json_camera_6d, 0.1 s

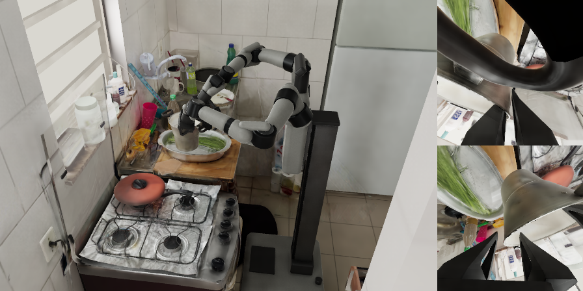R -119 -147 1785, -53 69 49, -45 26 -85, 41. L -159 -56 1695, -31 60 74, -1 77 -63, 8. Camera 1203, 0 -83 -56
{"right": {"position": [-0.119, -0.147, 1.785], "rotation": [0.718, 0.673, -0.174, -0.452, 0.262, -0.853], "gripper": 0.041}, "left": {"position": [-0.159, -0.056, 1.695], "rotation": [0.951, 0.202, 0.235, -0.008, 0.774, -0.633], "gripper": 0.008}}

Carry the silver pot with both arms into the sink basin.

{"right": {"position": [-0.120, -0.141, 1.789], "rotation": [0.718, 0.672, -0.183, -0.458, 0.257, -0.851], "gripper": 0.042}, "left": {"position": [-0.159, -0.056, 1.695], "rotation": [0.951, 0.201, 0.236, -0.007, 0.775, -0.631], "gripper": 0.000}}
